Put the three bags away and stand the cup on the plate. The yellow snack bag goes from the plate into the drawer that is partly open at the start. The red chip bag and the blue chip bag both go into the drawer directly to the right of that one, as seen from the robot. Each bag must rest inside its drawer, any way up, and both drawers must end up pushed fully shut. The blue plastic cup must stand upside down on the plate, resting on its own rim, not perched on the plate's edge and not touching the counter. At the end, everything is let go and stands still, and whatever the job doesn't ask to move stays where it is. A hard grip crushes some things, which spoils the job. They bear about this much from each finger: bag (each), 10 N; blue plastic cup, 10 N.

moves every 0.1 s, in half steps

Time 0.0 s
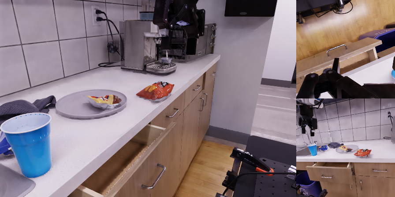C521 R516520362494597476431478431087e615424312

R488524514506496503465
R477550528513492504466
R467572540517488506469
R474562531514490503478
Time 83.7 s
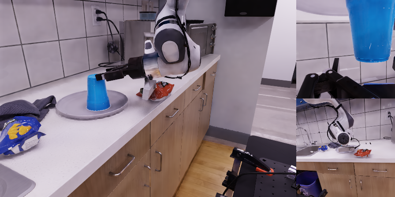C521 R455548432405522520479498402087e550440353

R617390454
R586420456
R554450461
R525480465496496501500
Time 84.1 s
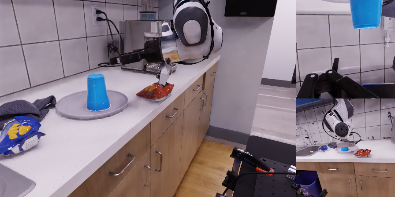C521 R469534429405522521478498402087e566430347

R506502472496494499500
R502510479497494497500
R499508484497494497500
R499504490
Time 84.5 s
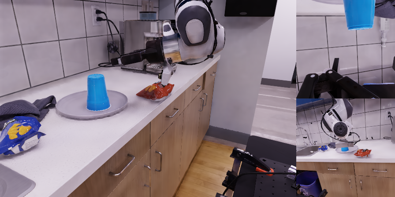C521 R470534427404523519480497402087e567429346

R499502496
hold
hold
hold
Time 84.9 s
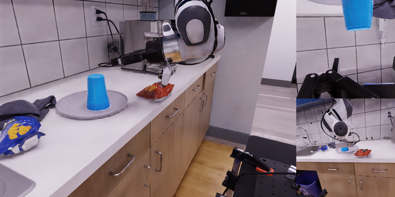C521 R470534426404523518481497402087e567429346

R528510512489506500460
R553520521476512501460
R563522525473514501460
R574524531470516501465
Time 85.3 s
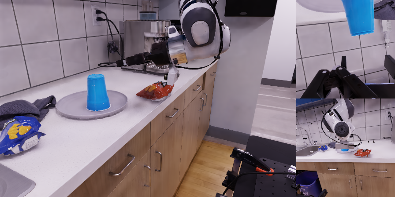C521 R475537428405526520477488403065e567429347

R579524532466516502474
R572518528470514504483
R574518528469516505492
R577520528466516505500
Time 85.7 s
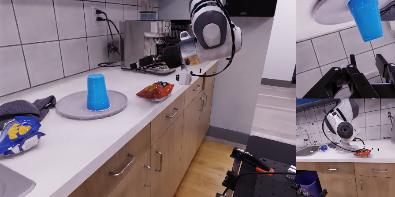C521 R487542434408531524467472410039e569429348

R567516524469514505500
R570516527467516507500
R574518528467516507500
R566516525470514507500
